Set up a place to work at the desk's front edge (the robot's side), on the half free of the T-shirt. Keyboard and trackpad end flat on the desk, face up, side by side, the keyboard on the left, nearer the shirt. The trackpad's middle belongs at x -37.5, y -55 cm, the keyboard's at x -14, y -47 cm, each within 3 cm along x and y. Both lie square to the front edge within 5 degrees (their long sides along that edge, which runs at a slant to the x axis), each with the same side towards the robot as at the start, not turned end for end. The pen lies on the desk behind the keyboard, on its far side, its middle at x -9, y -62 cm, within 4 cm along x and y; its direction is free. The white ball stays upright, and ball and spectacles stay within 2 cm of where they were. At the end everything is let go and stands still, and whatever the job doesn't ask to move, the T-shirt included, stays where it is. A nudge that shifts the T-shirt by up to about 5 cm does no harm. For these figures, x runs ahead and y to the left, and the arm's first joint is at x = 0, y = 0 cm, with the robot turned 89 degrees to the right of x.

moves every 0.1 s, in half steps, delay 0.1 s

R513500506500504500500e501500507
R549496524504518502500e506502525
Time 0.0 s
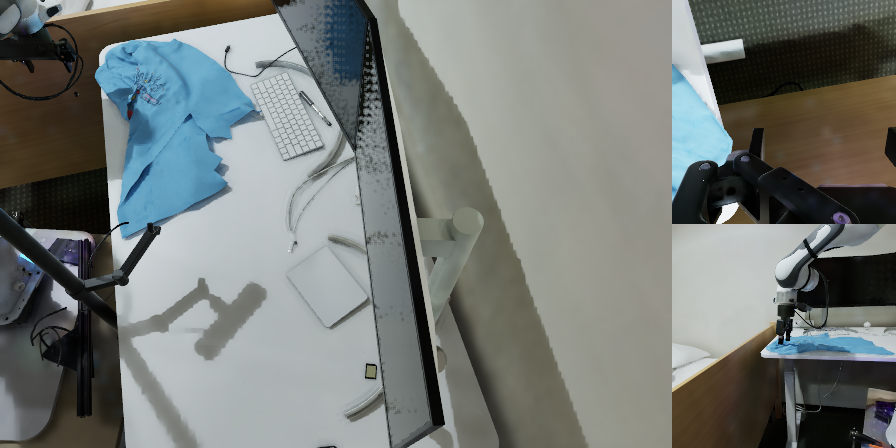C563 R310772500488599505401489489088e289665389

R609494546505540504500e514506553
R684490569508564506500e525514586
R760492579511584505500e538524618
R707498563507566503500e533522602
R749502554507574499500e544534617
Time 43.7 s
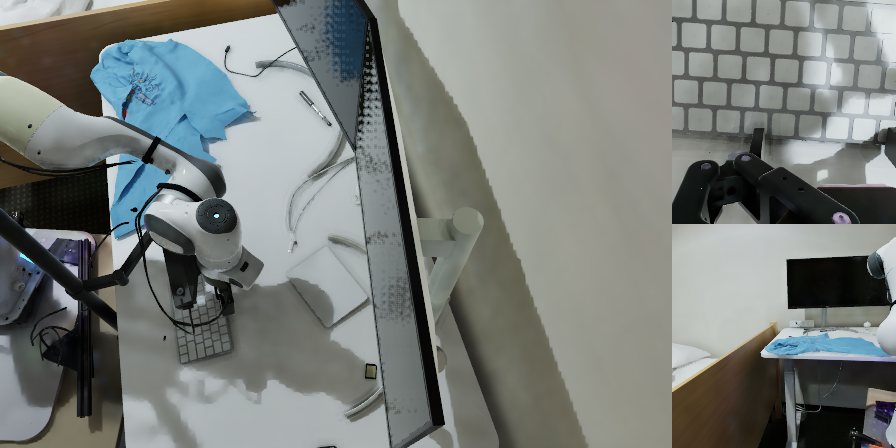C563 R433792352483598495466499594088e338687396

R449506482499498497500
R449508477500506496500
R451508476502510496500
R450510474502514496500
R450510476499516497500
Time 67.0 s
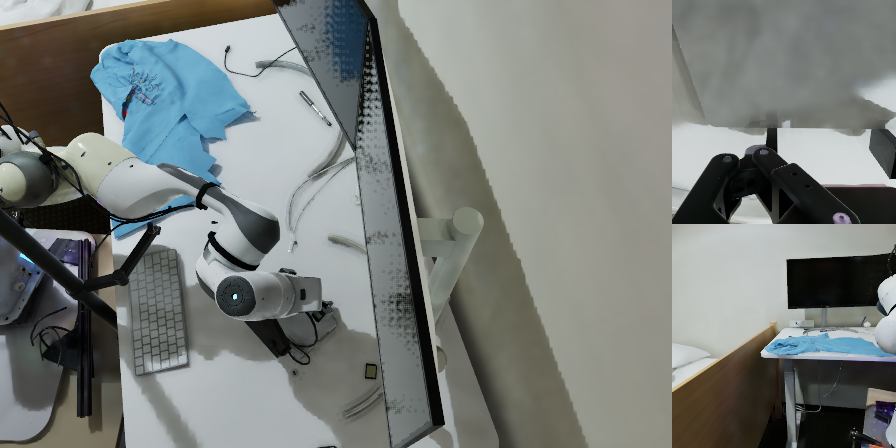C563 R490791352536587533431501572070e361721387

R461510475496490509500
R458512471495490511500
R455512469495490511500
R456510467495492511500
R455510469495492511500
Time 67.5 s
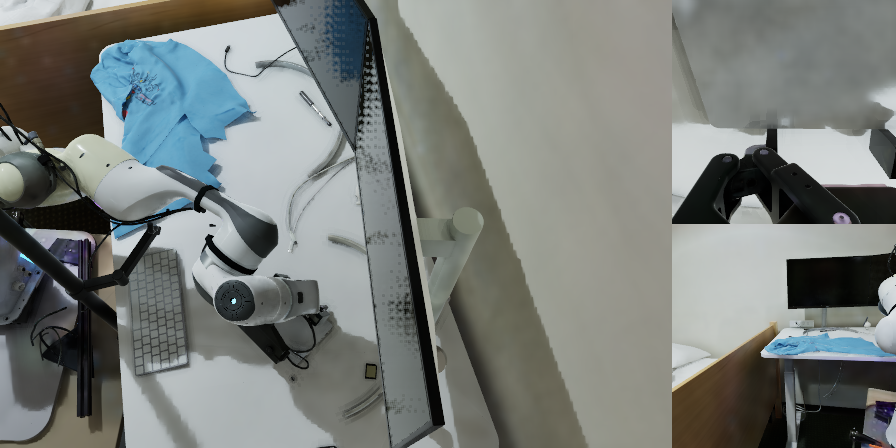C563 R486791349532589532427502568070e361721386

R455508469495492511500
R454508471495490511500
R454508471495490511500
R454508471494490513500
R455506469492494512500
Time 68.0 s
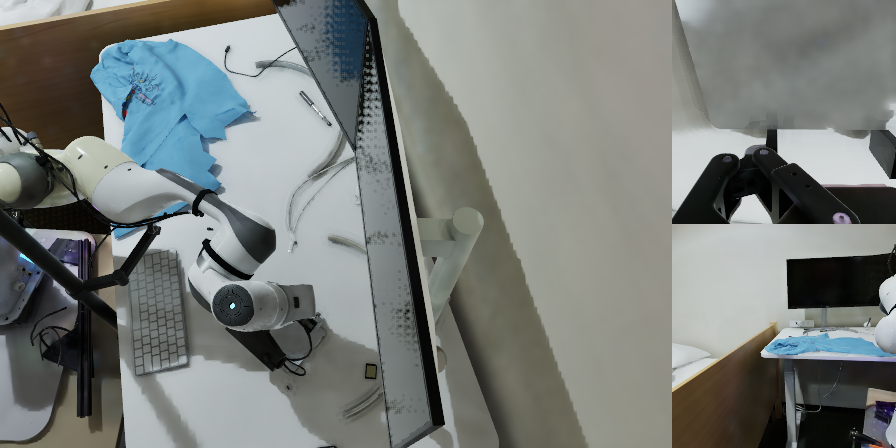C563 R482791344527591530423502564070e361721385

R458506468492496512500
R458506468493498510500
R458506468495500511500
R457506470495500511500
R457506470495500511500
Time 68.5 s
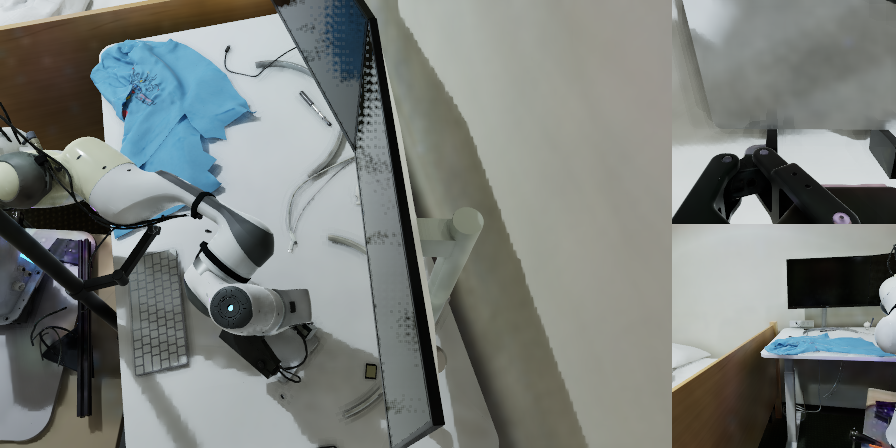C563 R478792339523594526422502562070e361720385

R458506471493500510500
R458506471492500512500
R456506472492500512500
R458506473492500512500
R458506473493502510500
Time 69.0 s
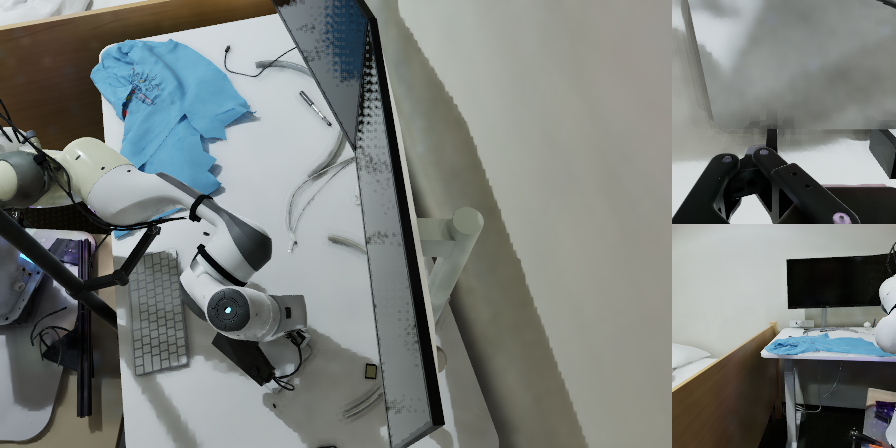C563 R474792334519596522422502562070e361720385

R458506473493502510500
R456508472495500511500
R457506475495500511500
R463506480496500509500
R465506481496500509500
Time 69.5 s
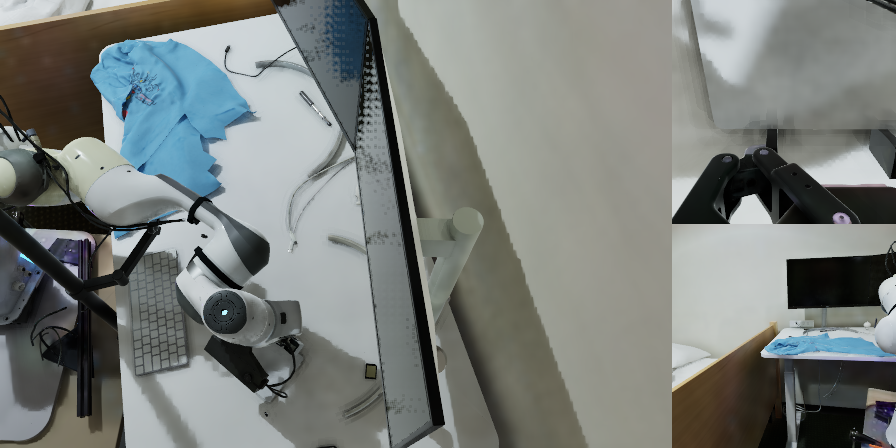C563 R470792329516597518422501562070e360719385

R466506483496500509500
R466506483496502509500
R470506488497502507500
R469506487497502507500
R469506485497500507500
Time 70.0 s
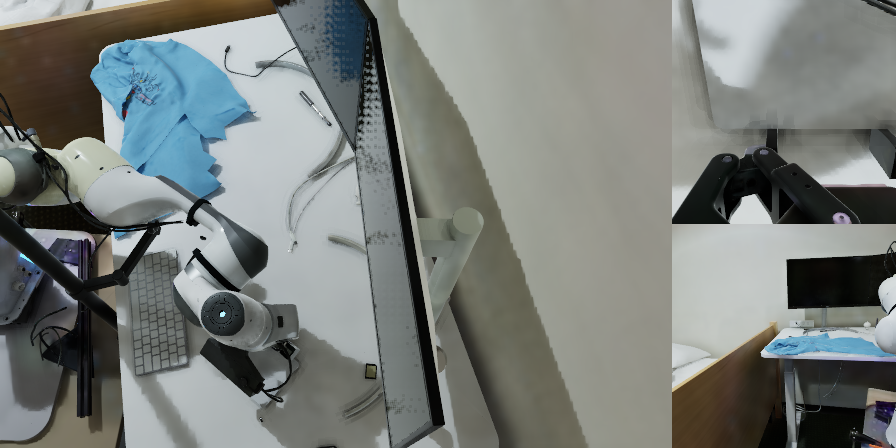C563 R468792326514598516422501562070e360719385

R470506488497500507500
R472506489497500507500
R473504491497500505500
R477504493499502506500
R478504496499502506500
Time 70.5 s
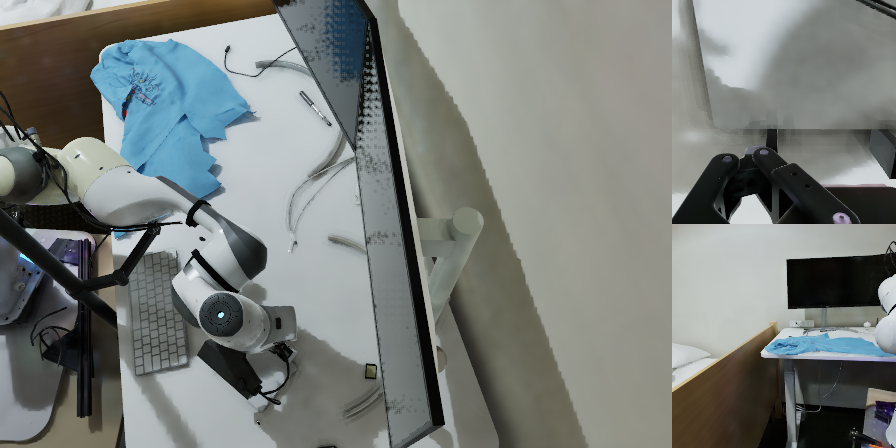C563 R466792325513598514422501562070e360719385

R479506497
R479506497
R479506497
R483504498
R489502499
R493500501
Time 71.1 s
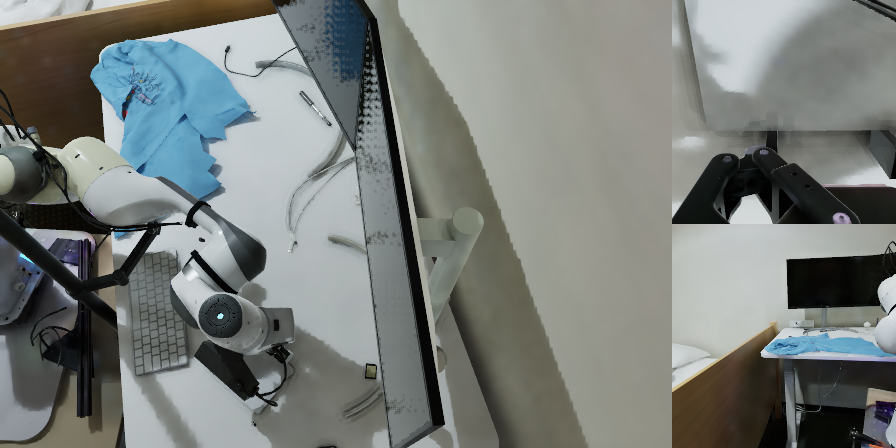C563 R464793324511598514422500562070e360719386

hold
hold
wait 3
R493500492499500502500
R486498482496500503500
R479498474494500504500
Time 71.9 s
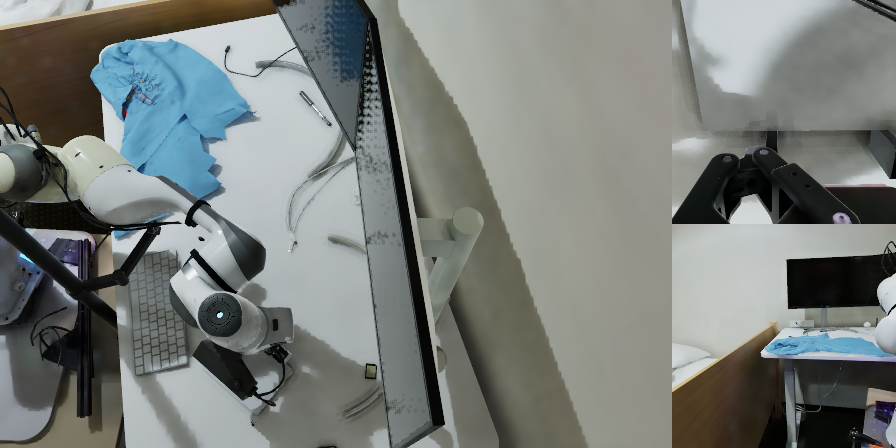C563 R463793324510599513422500563070e360718386

R476496471494500504500
R475496468494498504500
R477496469494498504500
R475496465493498505500
R472496462491498505500
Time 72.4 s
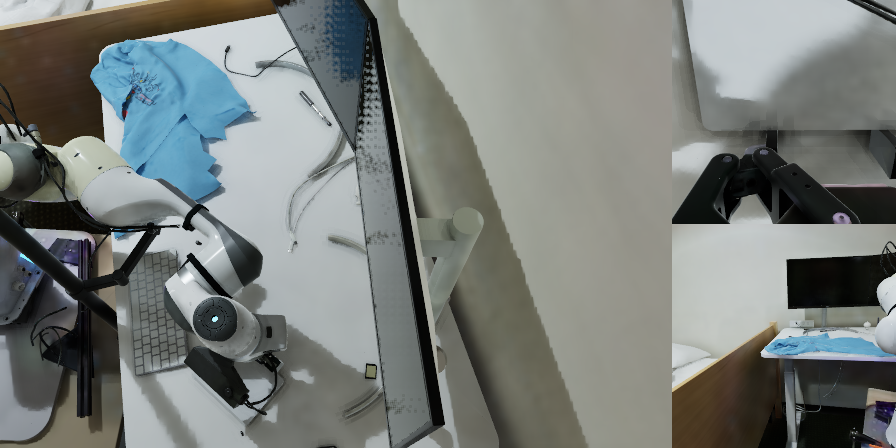C563 R458793318507599509423499564070e360718386

R474496456494504504500
R478496454495512502500
R481496451497518501500
R485496448498524499500
R486498447498528499500
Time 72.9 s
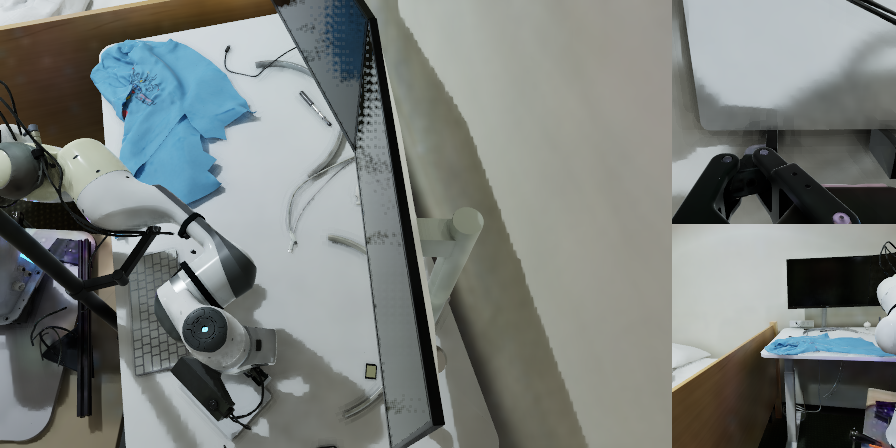C563 R452792311504600506427499568070e360718386

R488498447496530498500
R487498449496530500500
R489498450496530500500
R489498450495532502500
R485500448495532502500
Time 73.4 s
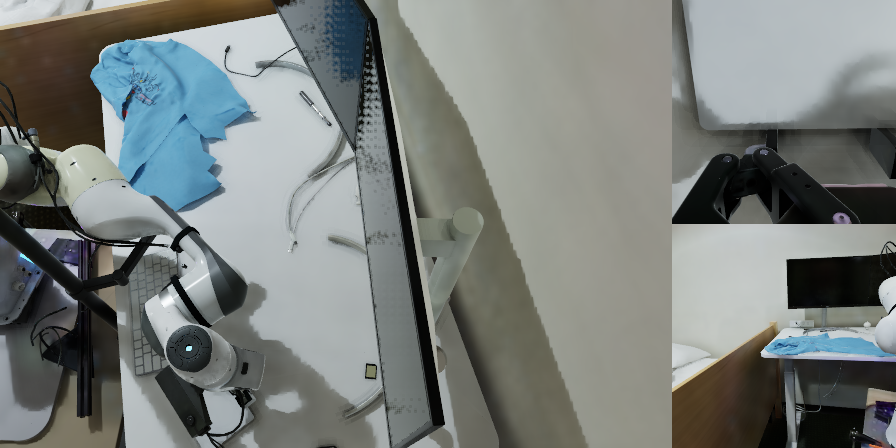C563 R447792303504600506440498580070e360717384

R482500449492530503500
R480502450491530505500
R479502452493530505500
R478504454492530507500
R475504455492530507500
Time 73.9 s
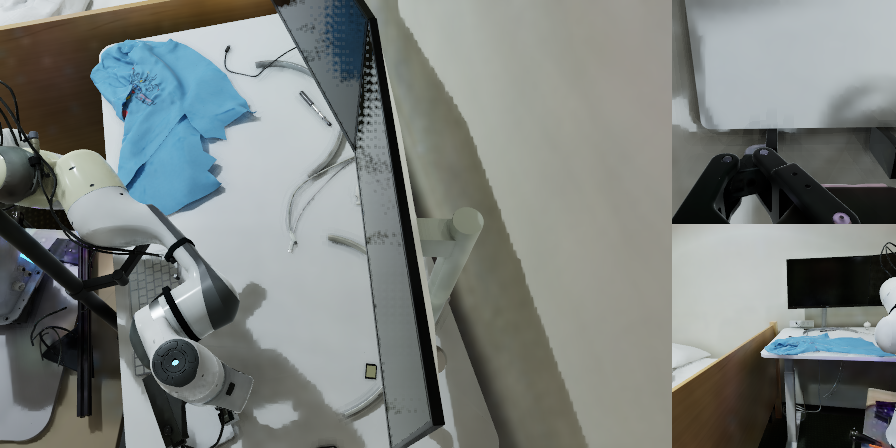C563 R441792296502600503455498589070e360717382

R473502456491530509500
R469502458492528512500
R467500462492526512500
R469500467492518512500
R471500473492512512500
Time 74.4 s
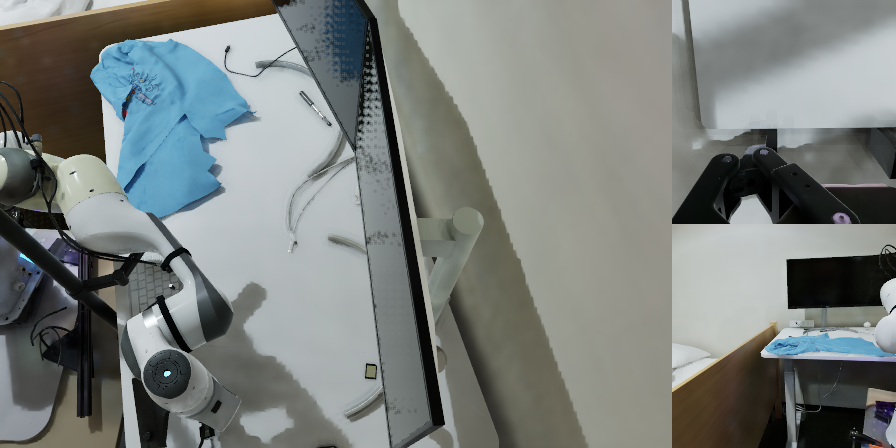C563 R434792290497600501471498596070e360718381

R479500479494506508500
R488500483496504505500
R497500488495504502500
R503500490
R510478494
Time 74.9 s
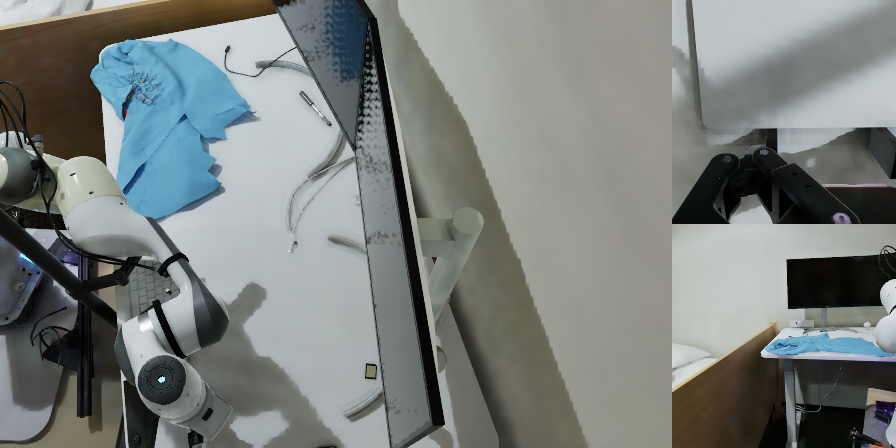C563 R429792287493600500475498597070e360718381

R513456495
R515424510
R517400524
R522384542
R522376551
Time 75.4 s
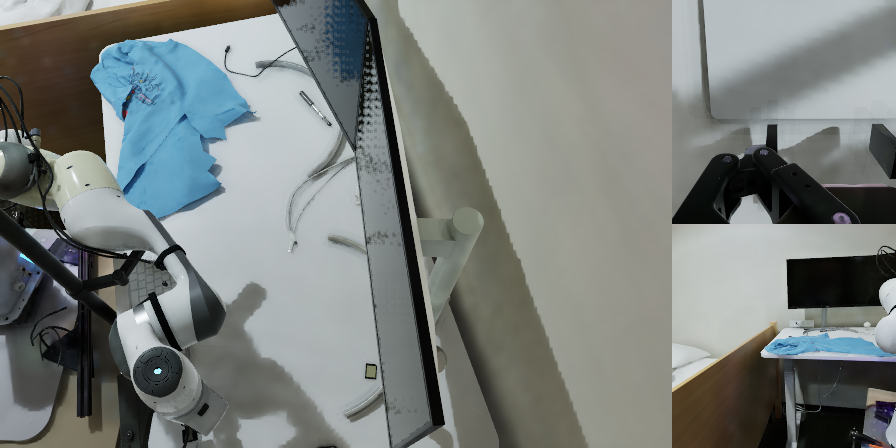C563 R428784288491600498475499597070e359716383

R523408540
R522442524
R520474510
R518490500
R519494498
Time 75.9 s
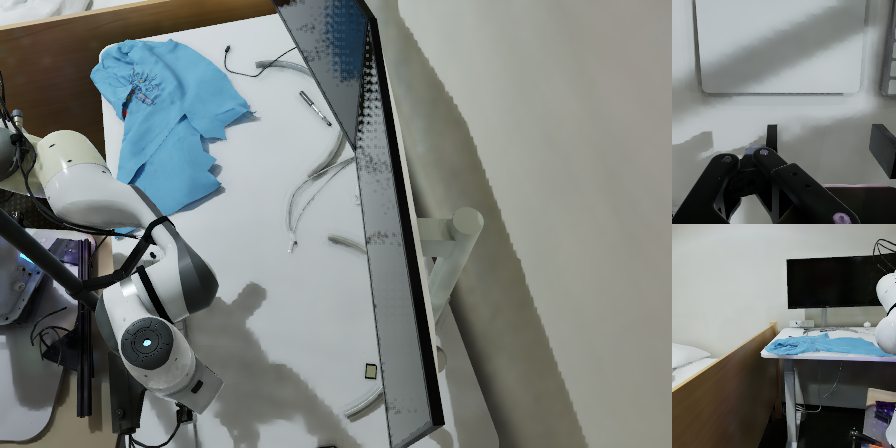C563 R428771294492600499475499597070e357710386

R519494498
R519494498
R517496497
R512498497
R507500495
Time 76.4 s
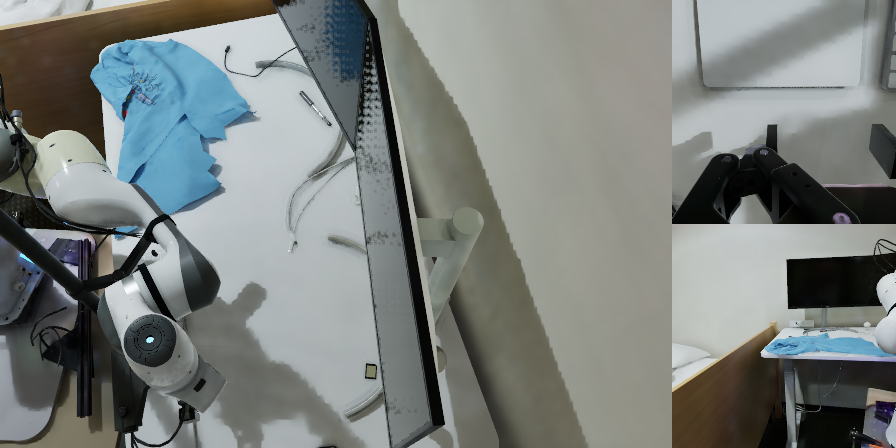C563 R430770294493600498476500597070e357710385

R502502496
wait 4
R499502502e500502500
R502504505499502502500e501502503
R507506512496504503500e501502507
R513510520493508505500e500502513
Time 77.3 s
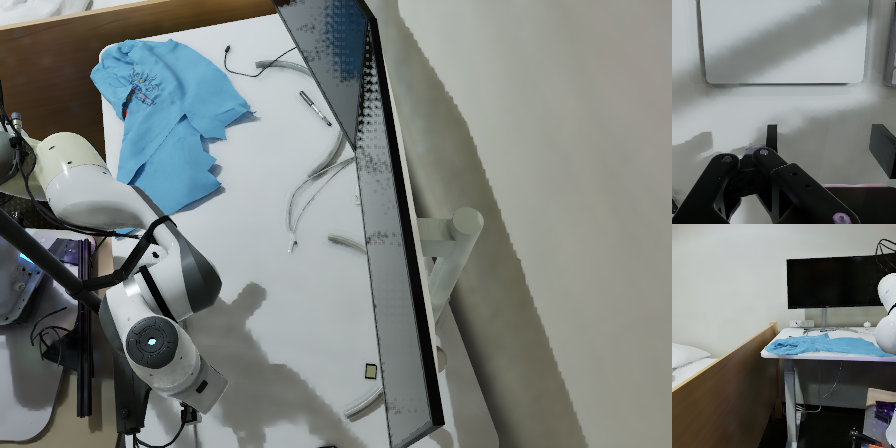C563 R431770294493600498476500597070e357711384

R520512527490510506500e499502520
R529516536487514505500e500500527
R536516540482516505500e500500533
R542518547479518503500e497498539
R547518554477518502500e495498542
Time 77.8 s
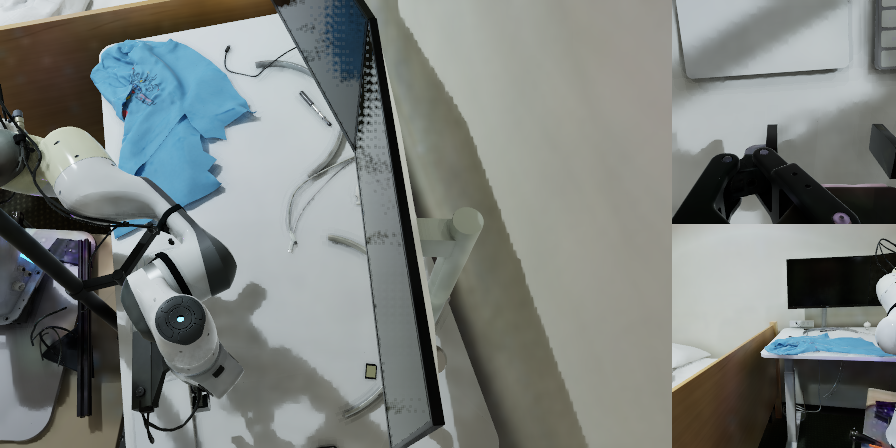C563 R435773300487599493483505598070e357711387

R554518564474520499500e493496546
R558516573473520496500e492494549
R563514582472520493500e489492550
R565512591471520491500e486488551
R569510600471520486500e484486552
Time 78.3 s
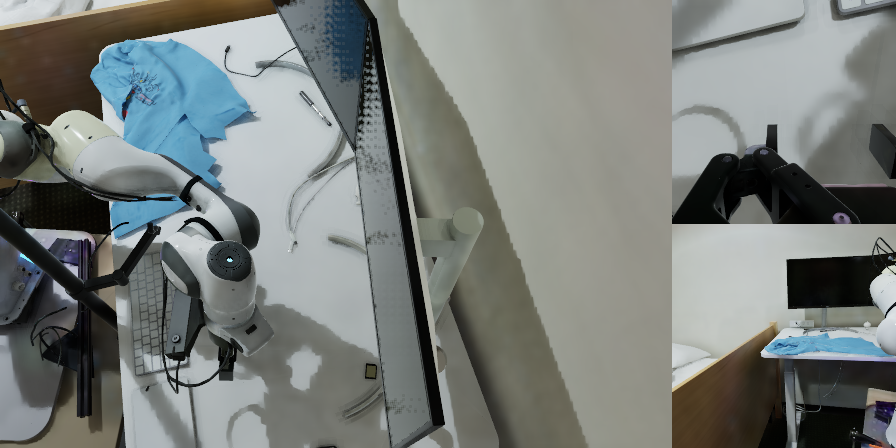C563 R446778313484596477495523597070e357713395

R573508611471518482500e480486555
R576506623473516478500e479486557
R577506635473516474500e477486558
R578506647475514470500e474486558
R576504659477512465500e472484558
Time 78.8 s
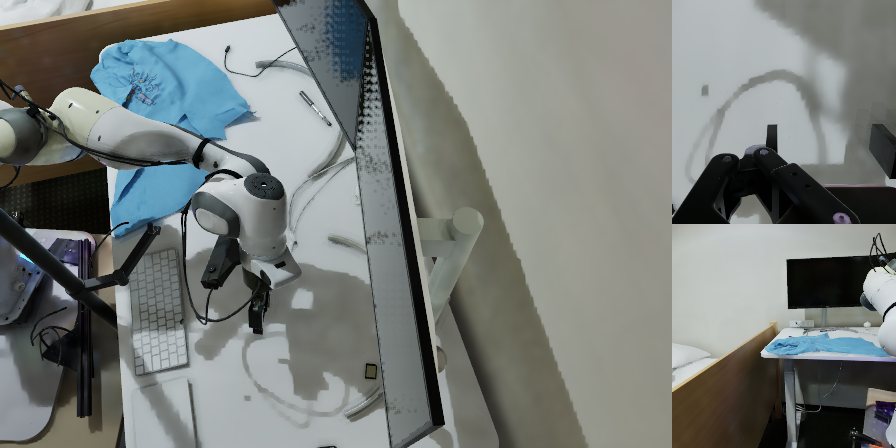C563 R461780336491590458510543590070e355713406

R574504669481508462500e469484559
R570502681484506459500e468484558
R563500691489504459500e466486557
R556500701492502456500e465486554
R549498706497498456500e463486553
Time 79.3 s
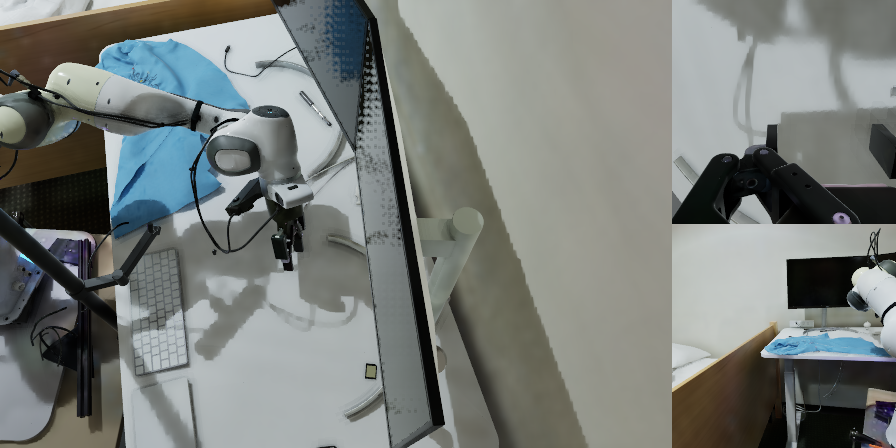C563 R477780371512583446526550583070e350713417

R539498712502496454500e462486551
R529498716508494457500e460486550
R516498719511494459500e460486545
R504498717515492460500e461486543
R495498713518492462500e460486541
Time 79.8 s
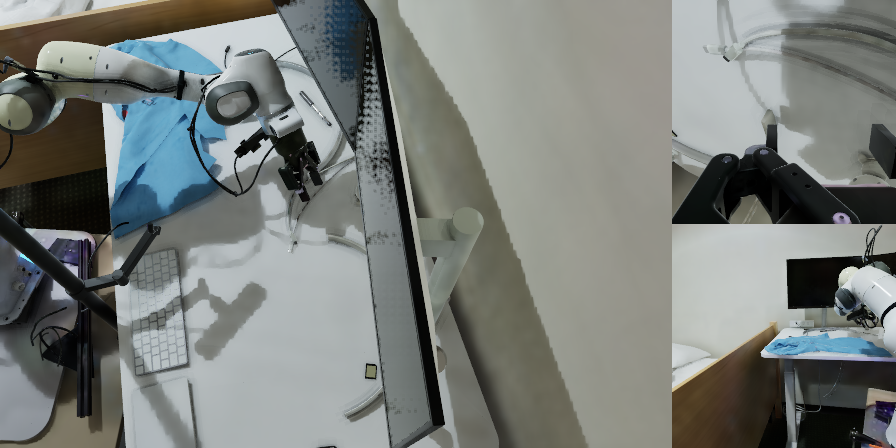C563 R486778415539576448537539584070e344713427

R483498705518490467500e462486537
R474500696521490470500e464486534
R467500684521488475500e465486530
R463502669522488477500e466486528
R458504651520490481500e468488525
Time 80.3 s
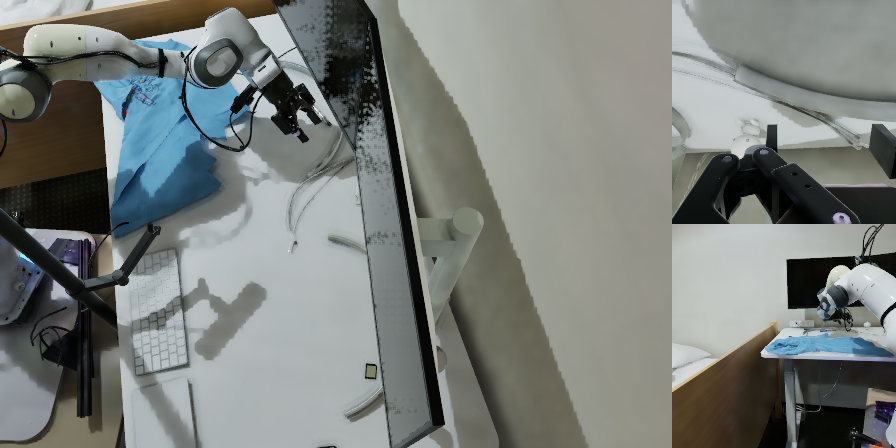C563 R485775456560570461539518591070e338712434

R458506633519490485500e472488522
R459508611517492488500e474490516
R462510588512492493500e478490514
R467514564509494495500e482490509
R475516537505494498500e487490505
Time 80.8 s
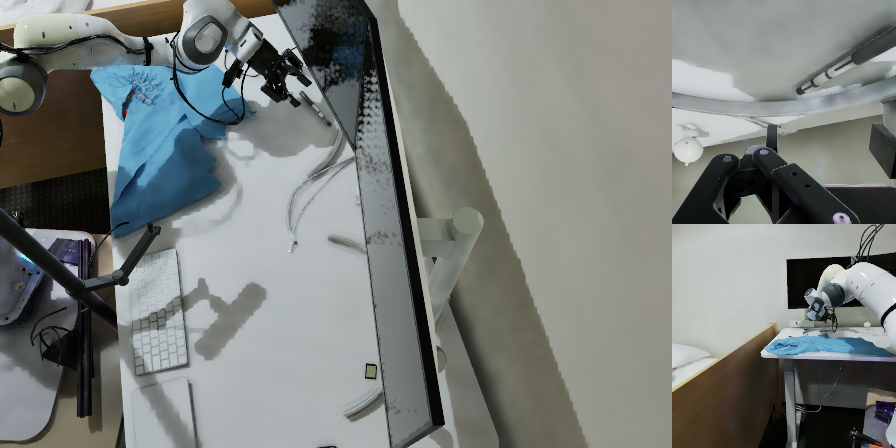C563 R479773482570567473535502594070e333711438

R481518515e490490502
R487520500
R486522493
R486522491497498505500
R486524491497498505500
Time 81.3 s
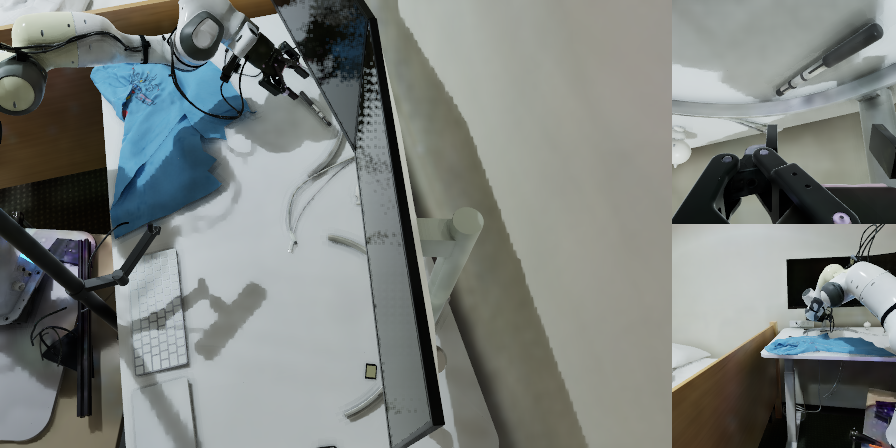C563 R478772486571566475534498594070e333711439

R486524491497498505500
R486522491497498505500
R488518492
R489510495
R492502498
R494496499
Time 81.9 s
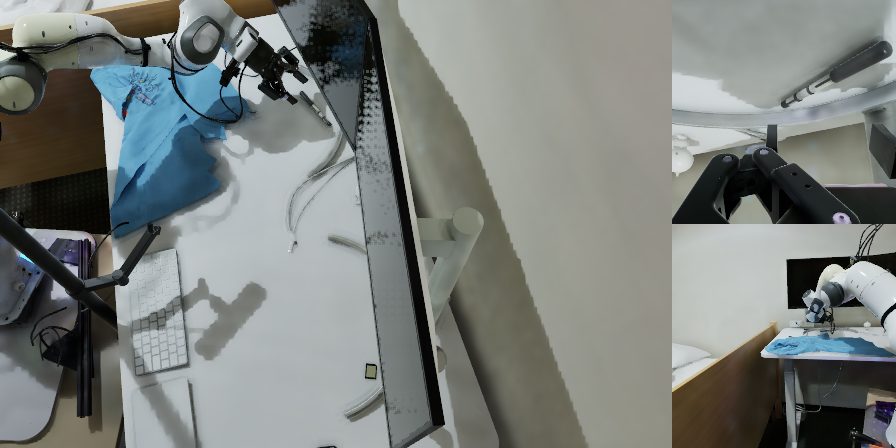C563 R477775485570567475534500594070e332711439

R496496500
hold
hold
hold
hold
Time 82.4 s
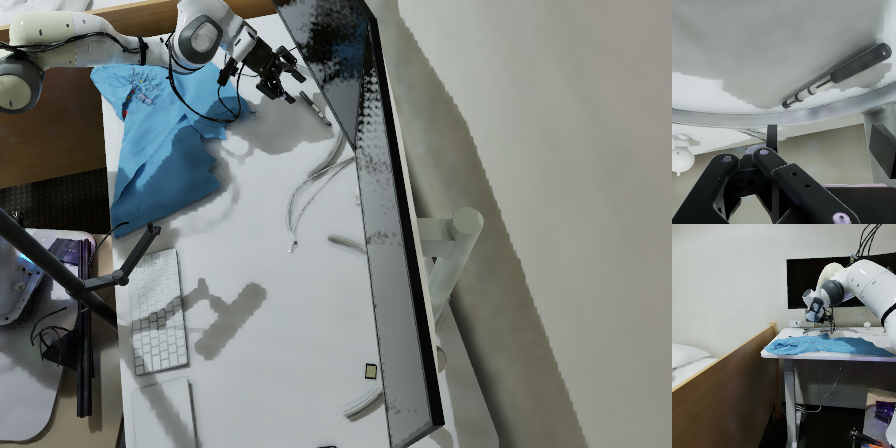C563 R476775485570567475533500594070e332710439

hold
R504500502
R504500502
R504500502
R504500502
R504500502
R521520502500504500488
R539540501500506500488
R555562500500510500478
R567578504500512500487
